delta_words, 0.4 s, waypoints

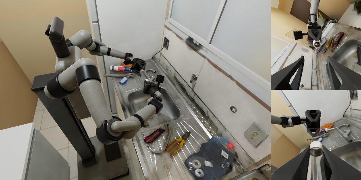R 74 603 694, -32 8 94, 84 49 24, 28. L 42 594 790, 32 6 -94, -50 86 -12, 54. Camera 854, 0 70 72, 100 0 0

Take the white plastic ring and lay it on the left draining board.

R left 7 up 7 away 20 tipaway 4 cw 1 tipleft 2 close 28 L right 6 near 8 tipnear 3 cw 1 tipright 2 open 1
